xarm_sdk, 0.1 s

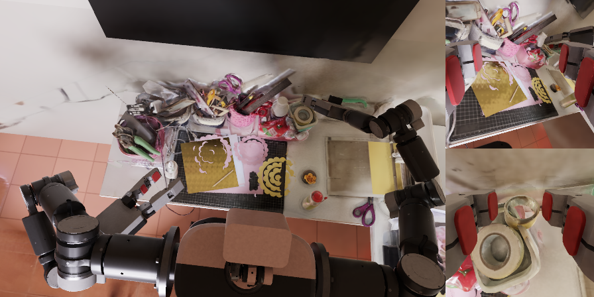R 645 -248 144, 58 22 -78, -3 -95 -30, 67. L 258 252 230, 79 -56 -24, -36 -75 55, 106. Camera 6 58 1296, 33 2 -94, 11 -99 1
right.set_servo_cartesian([644.8, -247.8, 143.5, -159.1, -33.4, -13.9])
right.set_gripper_position(537)
left.set_servo_cartesian([258.1, 252.4, 230.0, 113.6, -52.8, 35.4])
left.set_gripper_position(850)

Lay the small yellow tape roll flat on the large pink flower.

right.set_servo_cartesian([644.7, -247.0, 141.5, -158.9, -33.3, -14.0])
right.set_gripper_position(547)
left.set_servo_cartesian([259.5, 254.1, 230.6, 113.5, -53.1, 35.7])
